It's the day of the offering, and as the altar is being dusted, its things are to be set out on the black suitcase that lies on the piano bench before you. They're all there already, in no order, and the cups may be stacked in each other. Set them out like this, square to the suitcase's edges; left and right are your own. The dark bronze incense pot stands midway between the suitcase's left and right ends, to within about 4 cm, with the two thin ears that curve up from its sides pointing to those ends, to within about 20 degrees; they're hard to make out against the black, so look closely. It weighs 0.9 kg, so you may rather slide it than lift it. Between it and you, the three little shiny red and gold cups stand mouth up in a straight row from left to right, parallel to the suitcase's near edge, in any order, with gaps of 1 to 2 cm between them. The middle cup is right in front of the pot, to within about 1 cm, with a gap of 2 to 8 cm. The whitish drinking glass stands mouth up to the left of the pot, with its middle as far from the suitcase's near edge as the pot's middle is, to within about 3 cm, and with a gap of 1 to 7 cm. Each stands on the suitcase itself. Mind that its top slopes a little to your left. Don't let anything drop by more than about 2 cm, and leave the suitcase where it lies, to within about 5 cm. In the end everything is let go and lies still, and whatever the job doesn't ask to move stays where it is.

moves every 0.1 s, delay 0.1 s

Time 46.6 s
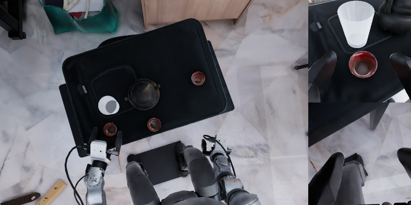C584 R563809242501589546599504491069e562724208 L462749253515546587599493487069e465714169

L498503492
L498504492501502501500
L499504493
L498504493501502501500
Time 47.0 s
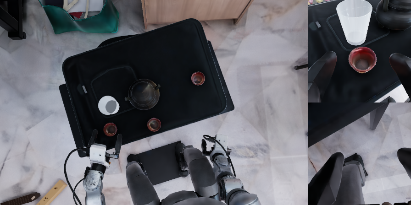C584 R563809242501589546599504491069e562724208 L462750251517544588598493484069e465714168

L499503494
L499503496
L499502497
L499502498
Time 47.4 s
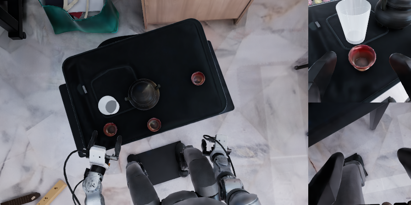C584 R563809242501589546599504491069e562724208 L462750250518543588598493483069e465713167

L499503498
L499502498
L499502498
hold
hold
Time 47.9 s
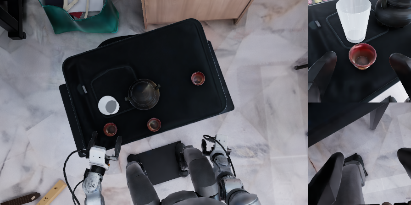C584 R563809242501589546599504491069e562724208 L461751250518544588598494483069e465714167

hold
L502511509499500500493
L505519517500500500493
L507520517
L507519510
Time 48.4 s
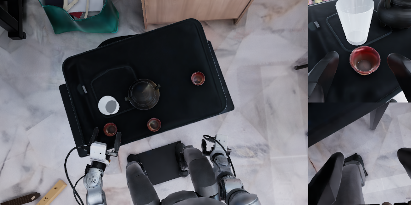C584 R563809242501589546599504491069e562724208 L461753254518543589598494483063e466715171

L506515509
L506512508
L506508506
L505505503499501500476
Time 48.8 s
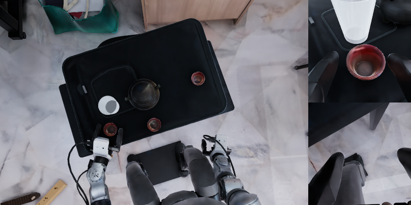C584 R563809242501589546599504491069e562724208 L462758257517544588598494484062e467717176

L505502503500502500476
L505500502500502500486
L504500502500501499491
L505500502500501499491
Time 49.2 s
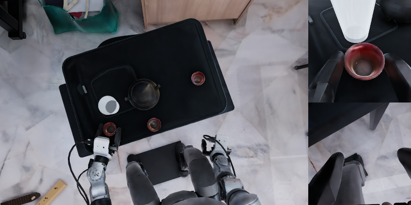C584 R563809242501589546599504491069e562724208 L462759257518544588598495483048e468717177

L504500502500501499491
L504497501
L502493500
L510489500500503500490
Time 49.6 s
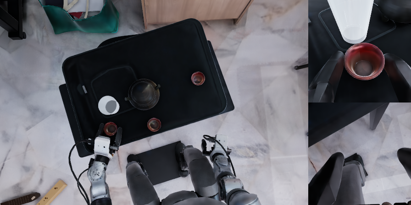C584 R563809242501589546599504491069e562724208 L463759257519544588598494482048e468717177

L517485499501505500490
L514489500501503499490
L507493501
L501497501
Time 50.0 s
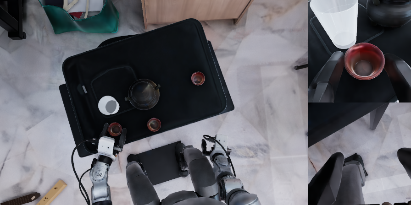C584 R563809242501589546599504491069e562724208 L468755257523545587597495477048e467717175

hold
hold
hold
hold
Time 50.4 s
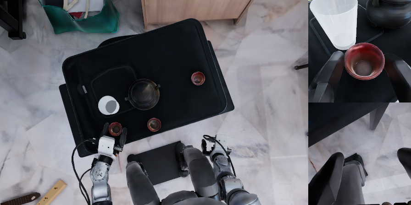C584 R563809242501589546599504491069e562724208 L468755257523544587597494477048e467717175

hold
hold
L511499499500506501490
L522498499500511501490
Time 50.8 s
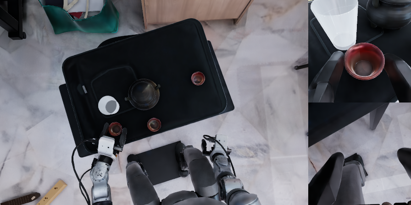C584 R563809242501589546599504491069e562724208 L468755257523544587597494477048e467717175

L532498498501517501490
L534498499501518501490
L524499499501514501490
L520501498501511501490
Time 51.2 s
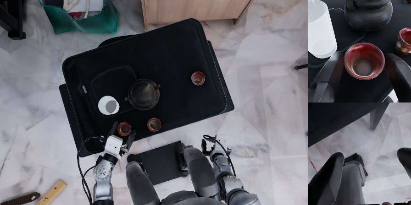C584 R563809242501589546599504491069e562724208 L478754257537543582592494462048e467716176

L517502498501510501490
L518502499501510502490
L516502500501509501490
L513502500501507501490
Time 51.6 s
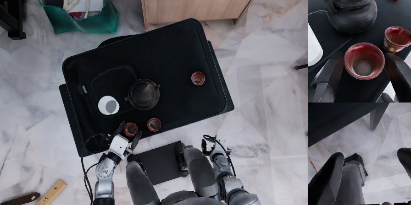C584 R563809242501589546599504491069e562724208 L483754256546543578588494452048e466716177

L510502500501505501490
L508503500501503501490
L508503500
L507503501501502501490
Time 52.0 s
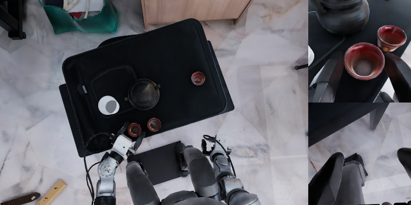C584 R563809242501589546599504491069e562724208 L486755256549543576585495448048e467717178

L507503501
L506504501500502501490
L505502501
L503501501
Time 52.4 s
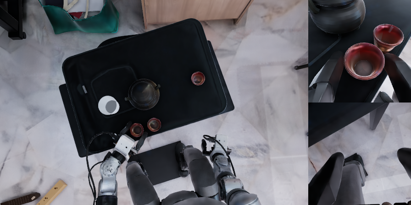C584 R563809242501589546599504491069e562724208 L488756256550543575584495447048e468717178

L503500501
L502500501
L502500501
L502500501
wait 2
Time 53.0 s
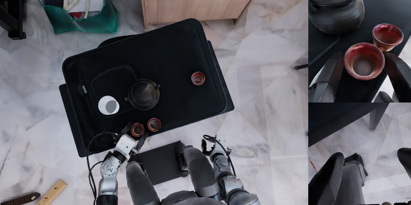C584 R563809242501589546599504491069e562724208 L488756256550543575584495446048e468717179

hold
hold
L499503499
L498506498
L498506498
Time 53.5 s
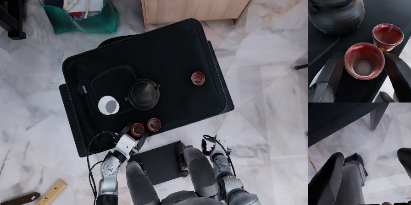C584 R563809242501589546599504491069e562724208 L488757256550543575584496446048e468717179

L500504499
L500502499500501500514
L500502499499501500509
L500501499499500500505
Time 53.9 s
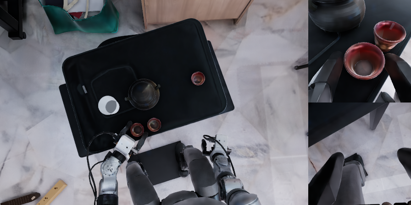C584 R563809242501589546599504491069e562724208 L488758256550542575584496446054e468718179

hold
hold
L499502499
L498495496
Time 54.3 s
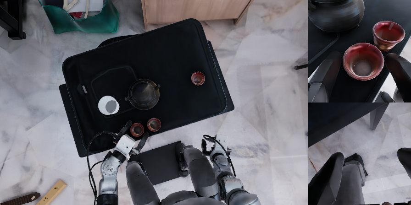C584 R563809242501589546599504491069e562724208 L488758256551542575584496446056e468718179

L496489494
L494480492
L491474493
L484474491504495496513
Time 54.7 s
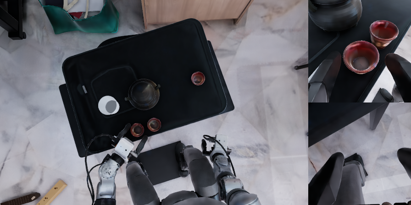C584 R563809242501589546599504491069e562724208 L487755253551544574583496445056e466716175

L478475491507491494513
L472474491509488493508
L469472491511486494500
L469473492511486495500
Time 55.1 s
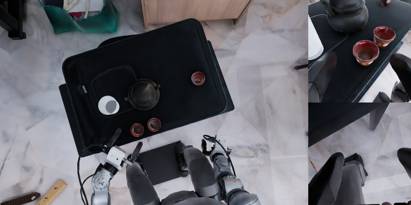C584 R563809242501589546599504491069e562724208 L480748248546538580588494453069e465714168

L470474492511487496500
L479481497508492498500
L488488500505495499500
L494494501502498499500
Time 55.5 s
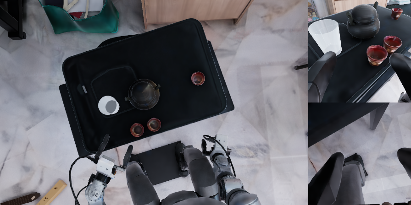C584 R563809242501589546599504491069e562724208 L473742245537529588593495463069e466712162

L496496501
L496497500
L496498500
L497498500
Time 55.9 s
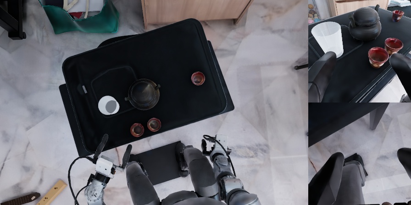C584 R563809242501589546599504491069e562724208 L472741245536528589593494464069e466712162

hold
hold
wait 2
R502484504502497499500
R504467508505494498500
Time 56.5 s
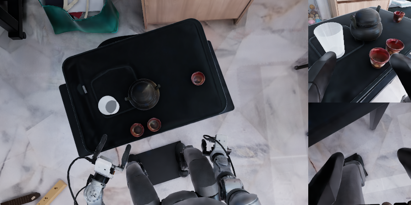C584 R564809241501589546600503491069e562724205 L471741245536527589593494464069e466712162

R501444521509490498500
R497433533512487499500
R497430530512487499500
R499431528512487499500
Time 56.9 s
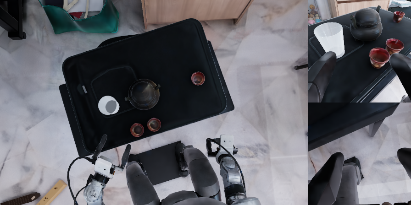C584 R566792244499585553600501501069e567722188 L471741245536527589593494464069e466712162

R496433530511488500500
R494435531511488500500
R490439535510489500500
R490442537510490500500
